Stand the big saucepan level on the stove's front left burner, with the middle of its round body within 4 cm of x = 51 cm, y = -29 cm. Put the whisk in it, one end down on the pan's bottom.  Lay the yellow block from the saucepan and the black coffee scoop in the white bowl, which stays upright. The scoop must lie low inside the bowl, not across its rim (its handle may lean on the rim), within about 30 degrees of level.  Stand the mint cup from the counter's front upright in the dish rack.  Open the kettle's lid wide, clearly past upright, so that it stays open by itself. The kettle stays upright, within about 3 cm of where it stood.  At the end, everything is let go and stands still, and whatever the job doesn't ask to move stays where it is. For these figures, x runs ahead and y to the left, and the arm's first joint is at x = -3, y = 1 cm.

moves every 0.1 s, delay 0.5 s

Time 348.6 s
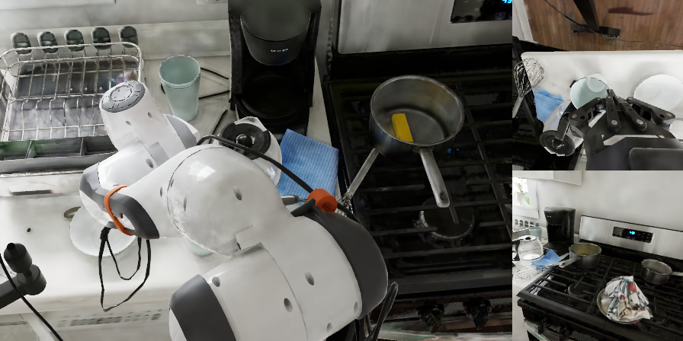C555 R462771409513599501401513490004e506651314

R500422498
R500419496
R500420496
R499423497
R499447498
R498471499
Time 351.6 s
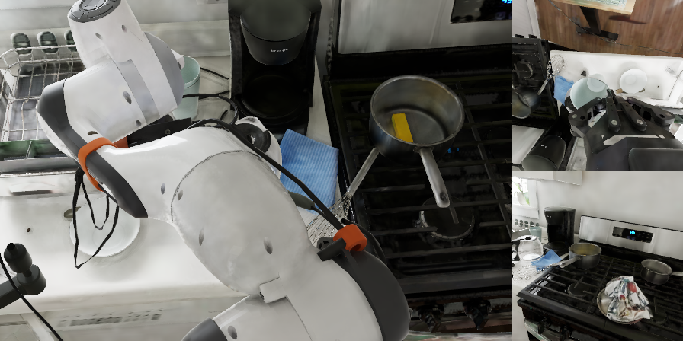C555 R458729410512599502403512480004e508649305

R450496536496456494496e476520552
R450496537496455494496e477523554
R451497538495454495496e477527555
R452497539495454496496e478530556
R454498539495454497496e479534555
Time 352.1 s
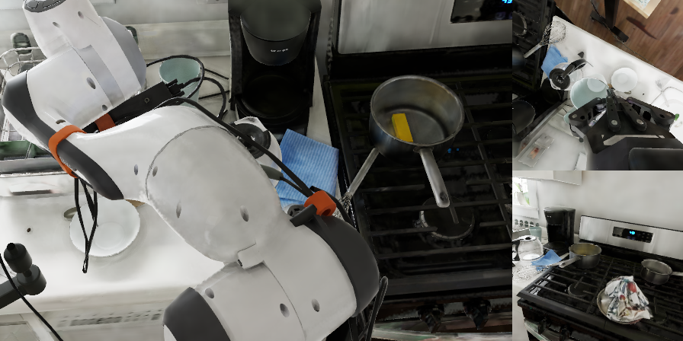C555 R444727419514599508418515445004e503652314

R456499540495456499496e480537554
R460500540495457500496e481539552
R465501540496459501496e482541549
R471502539496461502496e484542546
R477503539496464502496e486542543
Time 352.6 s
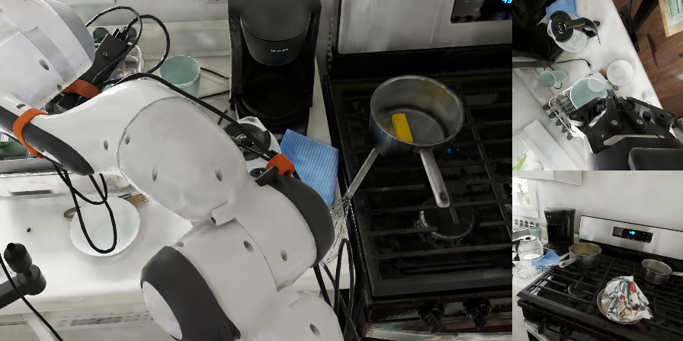C555 R422726430512598513468516407004e495660331

R483503538497467503496e487542539
R488504537497470503496e488541535
R493506534497474504496e490539531
R497506532497477504496e491537527
R500506528498480504496e493533523
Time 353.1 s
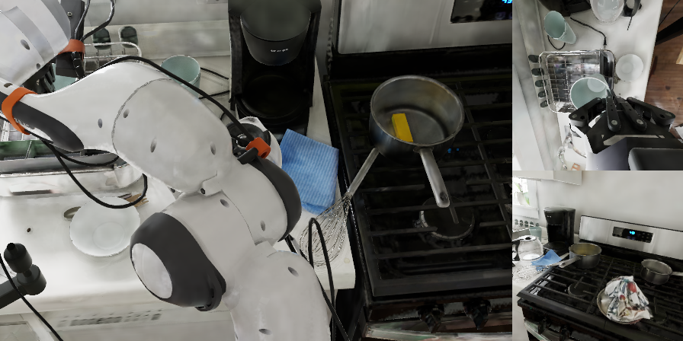C555 R408727441505599514518513403004e488671346

R503505525498484504496e494528519
R504504520499488503496e496523515
R505502515499492502496e497517510
R505500509499495501496e498511507
R505498506499497500496
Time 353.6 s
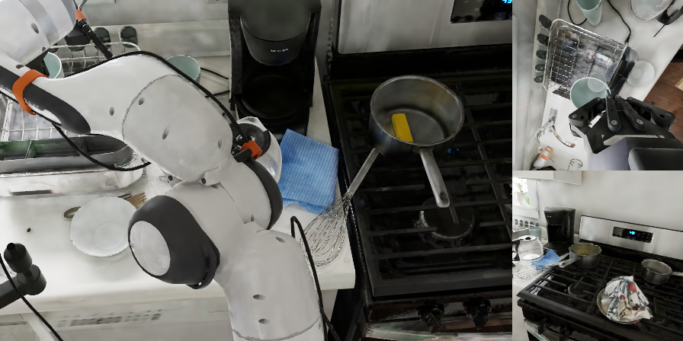C555 R403730452497599512549512414004e485682355

R505497504
R505497503
R504497503
R504498503
R503499502
